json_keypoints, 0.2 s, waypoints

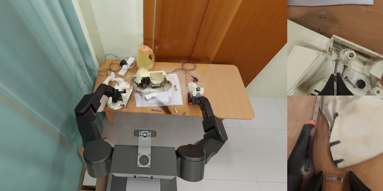R 602 -409 16, 61 8 -79, 14 -99 0, 33. L 554 216 42, 9 -46 -88, -98 -18 -1, 3. Camera -139 -5 1194, 54 3 -84, 4 -100 0
{"right": {"points": [528.7, -418.6, 109.8, 598.7, -382.5, 15.5, 605.9, -434.8, 15.6]}, "left": {"points": [542.5, 271.2, 148.1, 542.5, 213.7, 42.1, 565.1, 217.9, 42.3]}}

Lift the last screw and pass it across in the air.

{"right": {"points": [527.7, -419.2, 106.5, 597.9, -382.2, 12.4, 605.3, -435.9, 12.5]}, "left": {"points": [542.5, 271.0, 148.1, 543.9, 213.8, 42.2, 563.6, 217.5, 42.3]}}
